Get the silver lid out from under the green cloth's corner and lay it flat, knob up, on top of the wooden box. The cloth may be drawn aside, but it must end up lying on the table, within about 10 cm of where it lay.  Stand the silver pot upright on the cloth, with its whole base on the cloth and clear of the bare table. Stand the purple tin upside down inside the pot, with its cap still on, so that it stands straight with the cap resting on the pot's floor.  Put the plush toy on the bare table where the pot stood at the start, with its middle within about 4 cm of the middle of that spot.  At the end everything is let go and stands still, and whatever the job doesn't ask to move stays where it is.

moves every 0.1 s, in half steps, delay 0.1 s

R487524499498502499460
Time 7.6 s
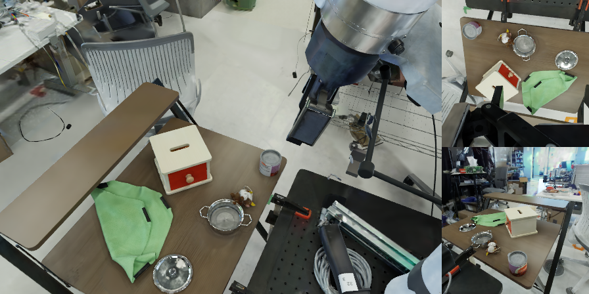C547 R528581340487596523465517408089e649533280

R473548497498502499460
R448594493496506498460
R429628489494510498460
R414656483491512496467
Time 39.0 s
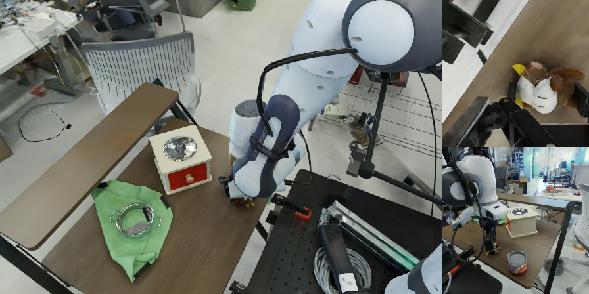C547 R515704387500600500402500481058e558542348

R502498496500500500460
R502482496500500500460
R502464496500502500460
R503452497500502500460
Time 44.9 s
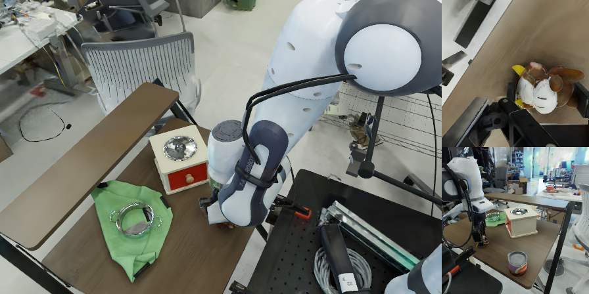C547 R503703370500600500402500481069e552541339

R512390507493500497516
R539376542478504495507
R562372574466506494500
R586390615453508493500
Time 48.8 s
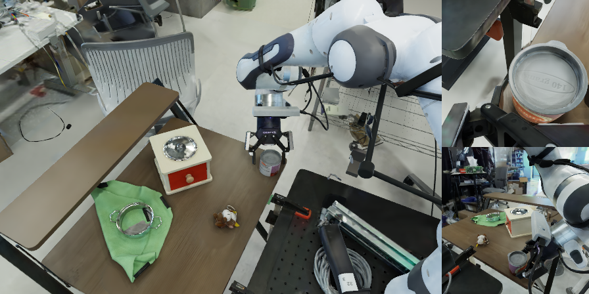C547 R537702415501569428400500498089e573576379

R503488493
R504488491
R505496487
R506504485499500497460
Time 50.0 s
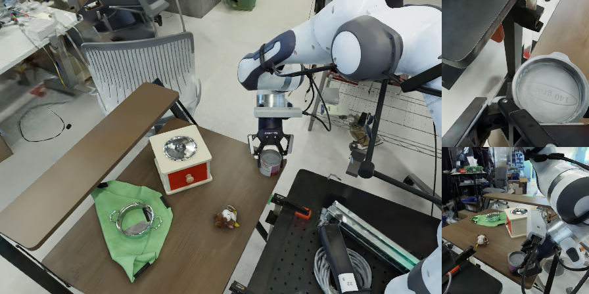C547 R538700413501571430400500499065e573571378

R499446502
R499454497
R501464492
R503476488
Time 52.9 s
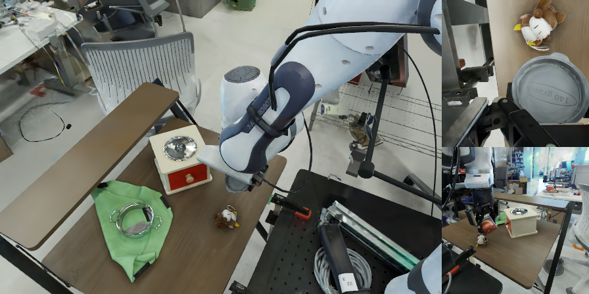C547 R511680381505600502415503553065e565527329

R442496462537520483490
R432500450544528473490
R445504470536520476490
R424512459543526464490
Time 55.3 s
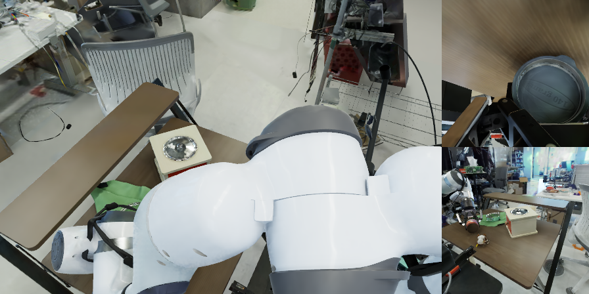C547 R482700348561570537448500586072e525572296

R501454503499500502517
R500426500497500507508
R503406497493502510500
R513408495481502529500e559364503
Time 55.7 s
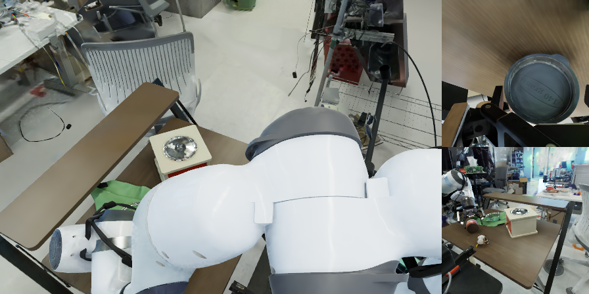C547 R480698350560571537448499585089e525570296

R525418493470502546500e582332522
R537436494460502559500
R554446490454502567500
R563456485451502570500
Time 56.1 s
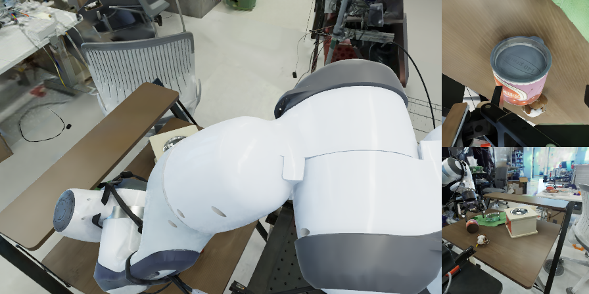C547 R476690352543585529447498585089e532556299

R566462482450502572500
R565466475449500574500
R557468474451500575500
R550470475458500569500
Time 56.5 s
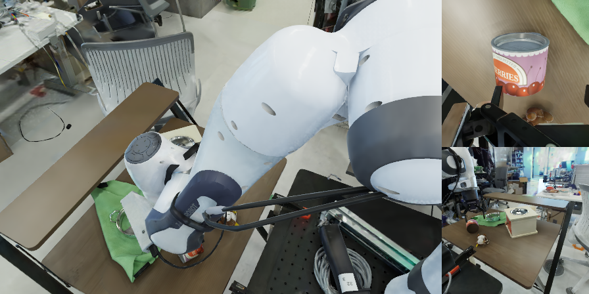C547 R481690354510599505449500586089e543540311

R541466485471498553500
R533468490479498545500
R524468489484498537500
R521476487484498539500
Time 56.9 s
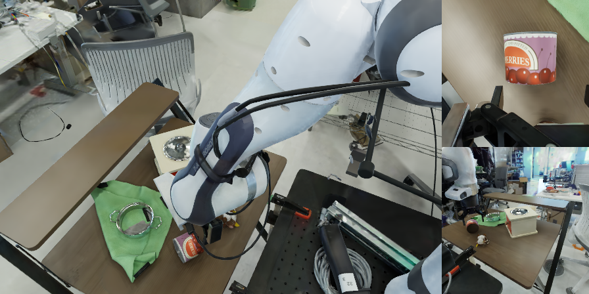C547 R485690353479597485450503586089e555535332

R518478493487498536500
R520490498484498539500
R518494503486498533500
R516506504481498540500
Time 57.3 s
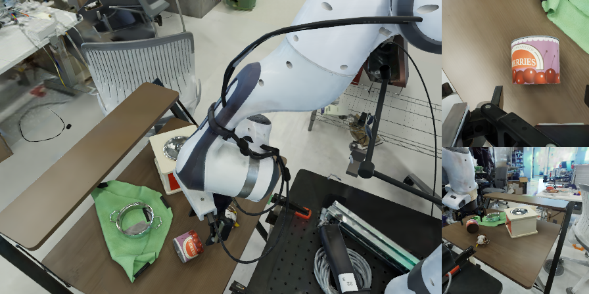C547 R486688351463590476449502586089e564536345

R509514504478498547500
R502516501479500545500
R497518503479500539500e579574601
R491510501487500525500e546548556
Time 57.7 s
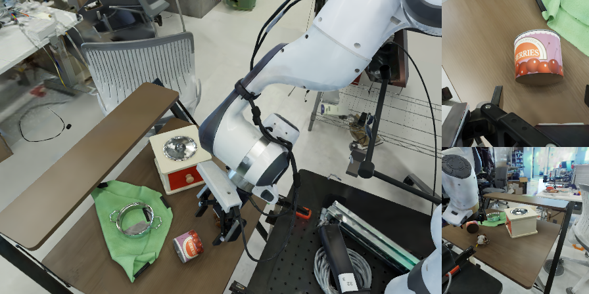C547 R489691352445577467449501586089e577545364

R490500493495498513500
R492490488
R495484487
R500482489
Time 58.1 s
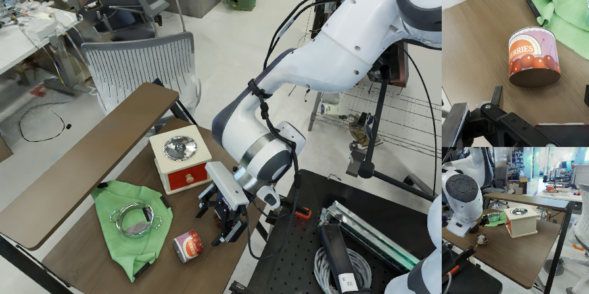C547 R487693353438570464450501587089e582553372

R504484491
R509486495
R512490498
R513492499
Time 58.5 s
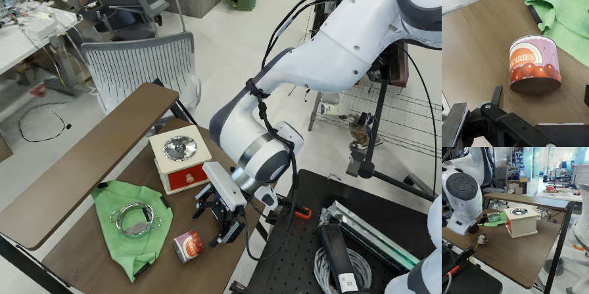C547 R486692352438569463449500586089e582552371

R514494497
R510496498
R505498498
hold
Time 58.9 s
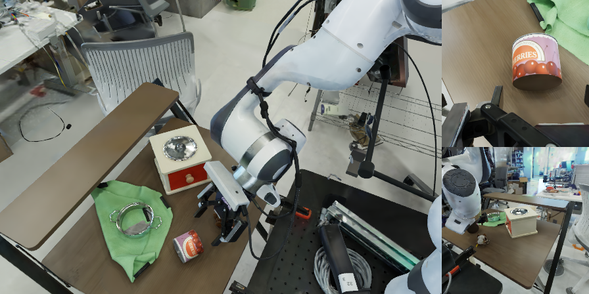C547 R488691352439571464448499585089e582550370

hold
hold
hold
hold
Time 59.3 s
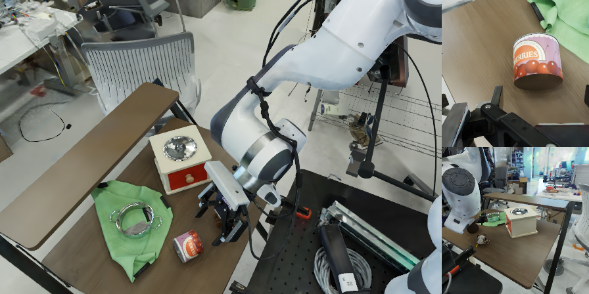C547 R488691352440571464449500586089e581550370

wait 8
R485514494
R472526488
R462538482
R458548480
R466548483
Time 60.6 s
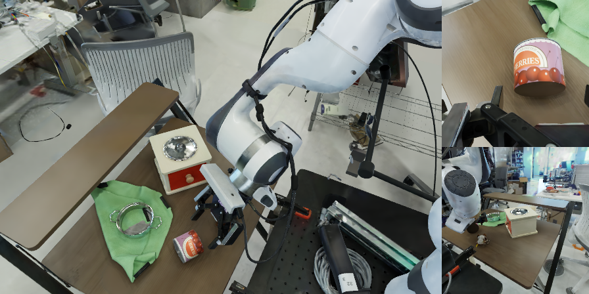C547 R485693350440571463448501586089e580552371

R473546486
R484536496
R492526503
R497518507
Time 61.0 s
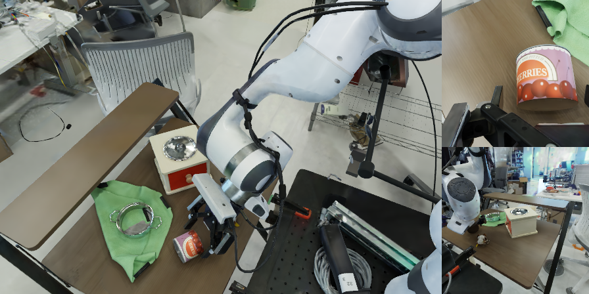C547 R481697346440570462448501586089e576558373

R501514509
R502512510
R503510508
R502510505502502501460
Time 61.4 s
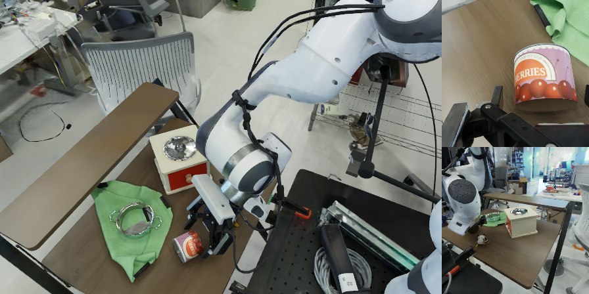C547 R480698347440571463449501586089e576560374

R503510503502502501460
R502506501502500501460
R502504501500500500460
R499500502500500500460
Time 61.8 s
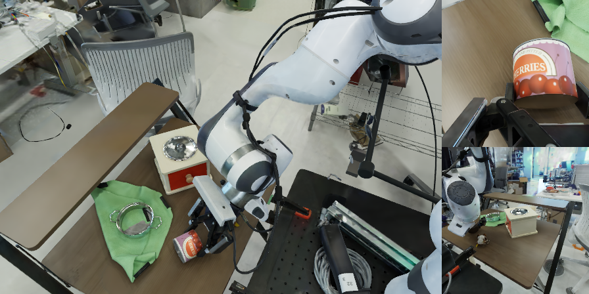C547 R481699348439571464449500586066e576561375

R500500500500500500460
R499476502501500498460
R497452501502498494460
R491438507510492482490e465404422
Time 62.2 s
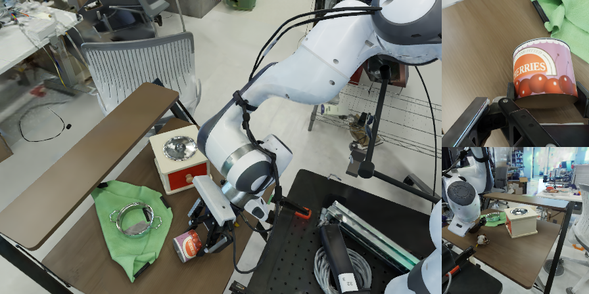C547 R480699348439571464449500586064e575559373

R486428507514488478490
R485422505521482465490
R488420497523482466490
R486420498528480460490
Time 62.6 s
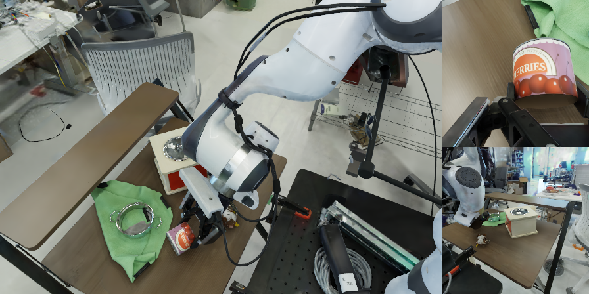C547 R475693351449579466443499582064e568550362

R494426500524484464490
R493430506529480458490
R503444503521486465490
R495450513529482456490
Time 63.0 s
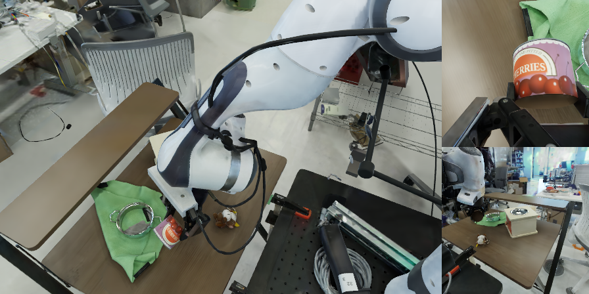C547 R470686352465590474435497576064e557539344

R484452517536478450490
R471458527548474444490
R458458528556474444490
R454468533562474446490
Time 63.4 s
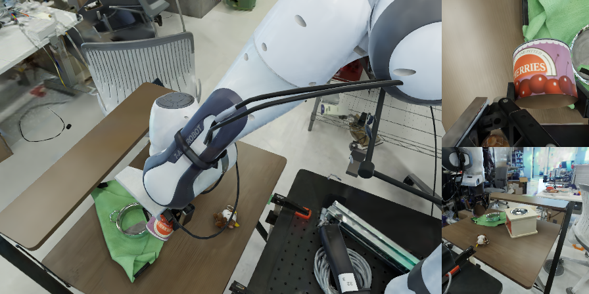C547 R465679355489599490424498565064e551536328

R450482542566474447490
R445502553569472449490
R439514561572472452490
R433528567574474458490
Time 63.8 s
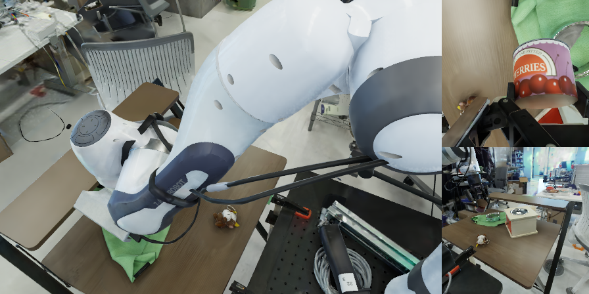C547 R456674358513596525413499548064e541544313

R428534567575474462490
R437542562565478469490
R449546554558484477490
R469540548544490484490
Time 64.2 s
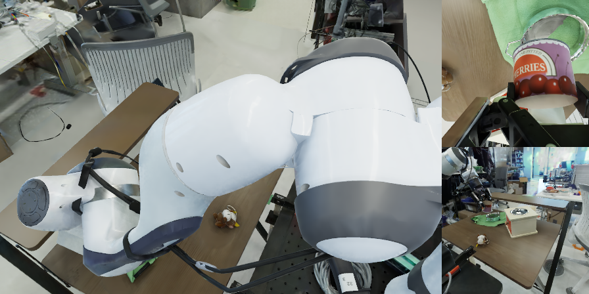C547 R446679363521581555406500535064e530559303

R485532541534494486490
R496516535524498490490
R505502530518502494490
R508492527512504497490
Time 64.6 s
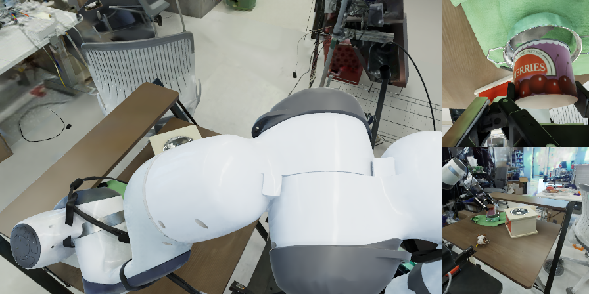C547 R442684365521574564405500530064e526569300

R512488523510506498490
R516490520510506498490
R518492519508506497490
R515498515506504496490
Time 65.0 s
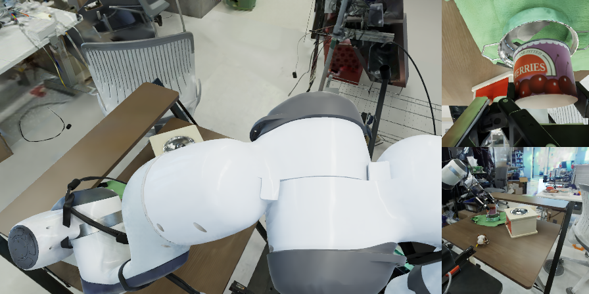C547 R442683367522572566405500532064e525570300

R511500511
R506502507
R503502503
hold
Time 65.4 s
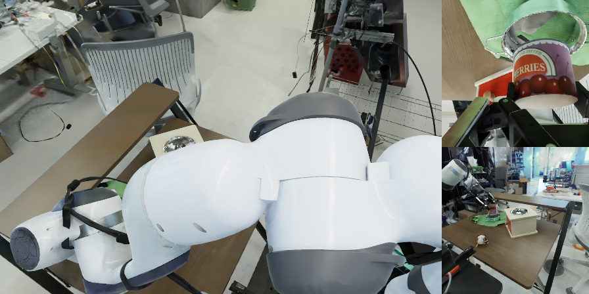C547 R444683368523570567405500533064e525570300

hold
hold
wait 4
R491510496
R484518497
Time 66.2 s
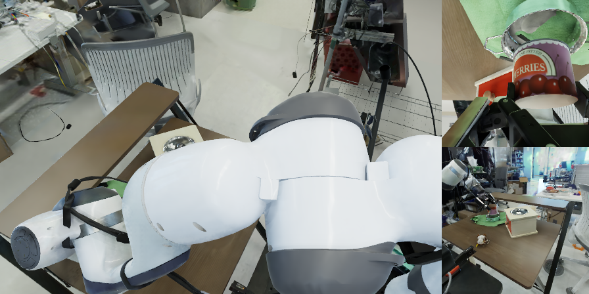C547 R444683368523571567405500533064e525571300

R483530499
R487540501
R493546501
R498548499
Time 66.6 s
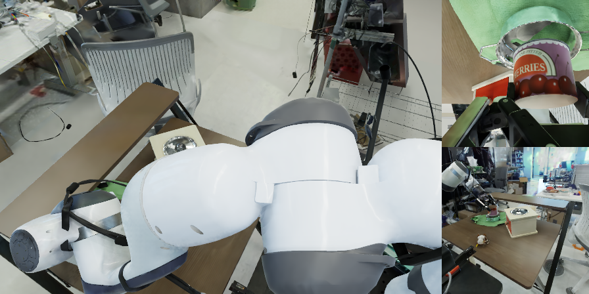C547 R442687368523571567405500532064e524574301

R502544496
R504540495
R502528494
R500518496
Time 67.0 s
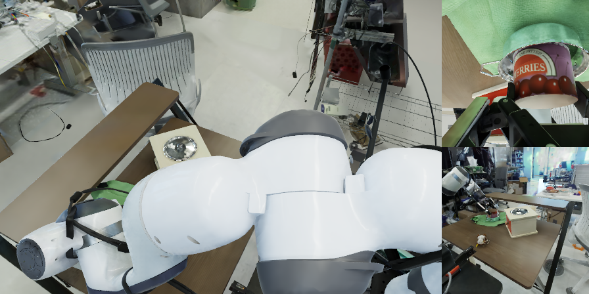C547 R443692368524570567405501532064e523577301

R495510496
R493506497
R494506498
R494506498
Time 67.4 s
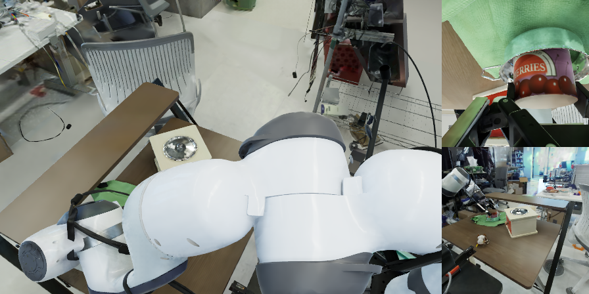C547 R443692368524570568405501532064e523578301

R497508497
R499508497
R498506499
R500504500
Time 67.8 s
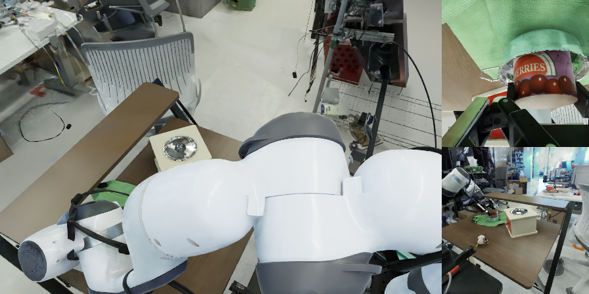C547 R443693368524570567405501532064e523578301

R500504500
R500504500
R500504500
hold
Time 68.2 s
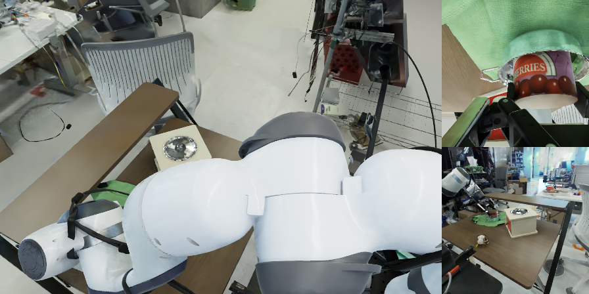C547 R443693368524571567406500533064e523578301

R501504498500498500525
R501502498500498500525
R497486488500498500525
R497464477503500499517
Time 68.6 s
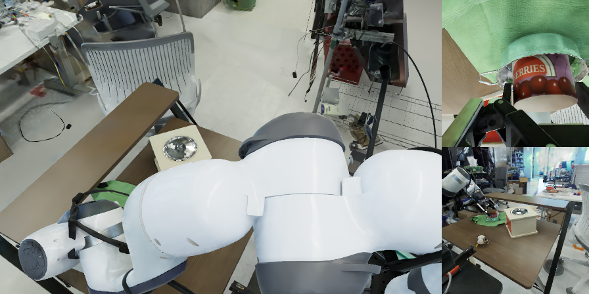C547 R442694368523571566405500533076e523578301

R491432464503500499509
R490406452
R495374456
R502352464502504494500
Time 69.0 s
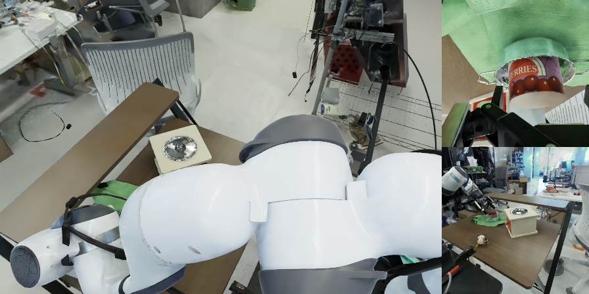C547 R438688362520571567405498531089e524575298

R513362479500504494500
R522382490499504493500
R529420497499504493500
R533450499499502491500
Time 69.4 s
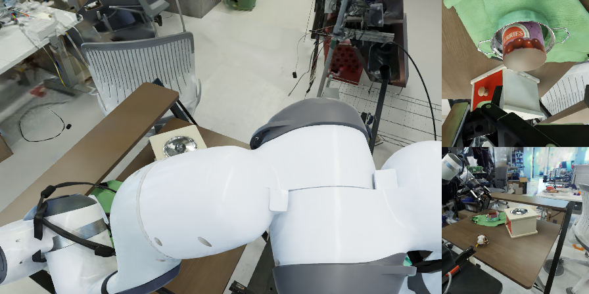C547 R436673360520571567405497532089e526569297

R533470499499502491500
R532476496501502492500
R528474496501502492500
R524472495500502494500
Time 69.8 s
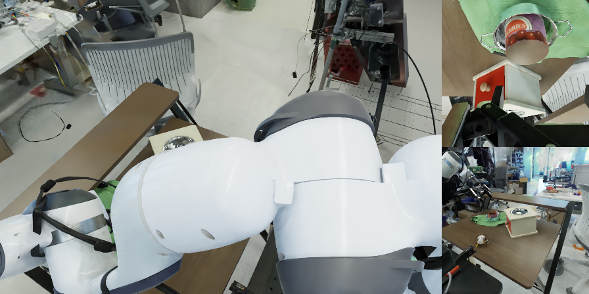C547 R437672360521571567405498532089e527566297

R519472495
R514476497
R511484500
R506494502
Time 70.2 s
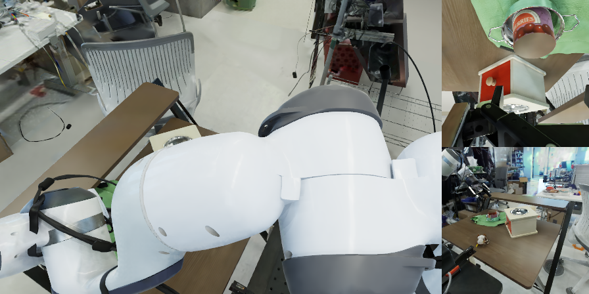C547 R439669359523571567406500533089e527565296

R501502503
R498506504
R495506502
R493504501
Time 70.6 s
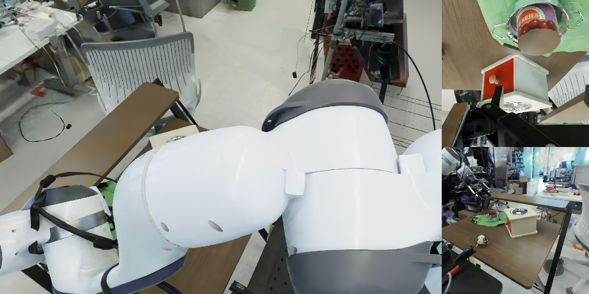C547 R441668359524571566406501533089e528563296

R492502503
R492502503
R492502503
R492502503
R492502503
R493504501
R493504501
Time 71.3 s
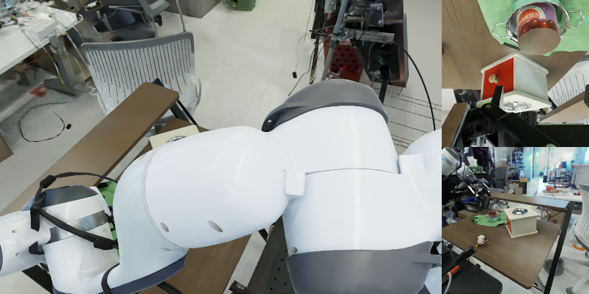C547 R440668359524571567406501533089e528563296

R493504501
R493504501
R495504502
R497502501
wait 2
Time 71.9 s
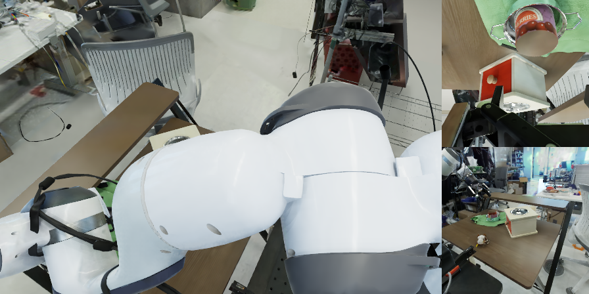C547 R440669359523571567405500532089e528564296

hold
hold
hold
hold
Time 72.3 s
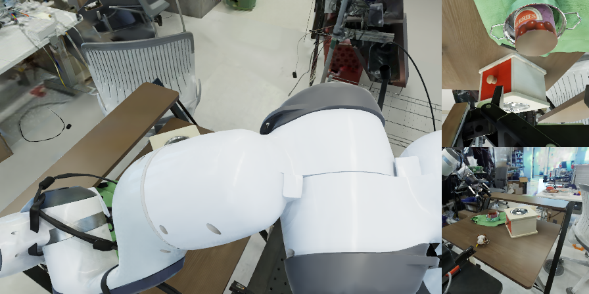C547 R440669359523571567405500533089e528564296

hold
hold
hold
hold
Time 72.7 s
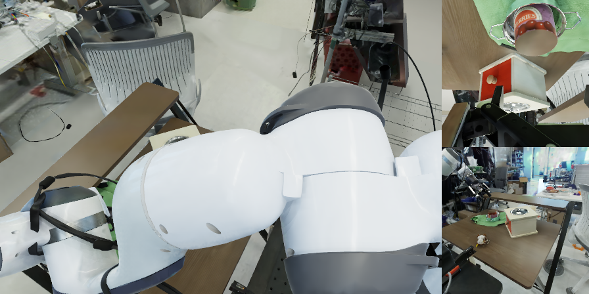C547 R440669360523571567406500533089e528564296

hold
hold
hold
hold
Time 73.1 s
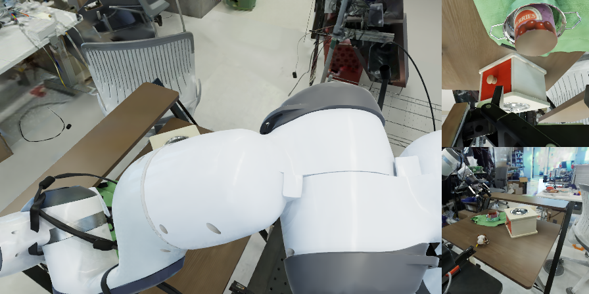C547 R440669360523571567406500533089e528564296

done
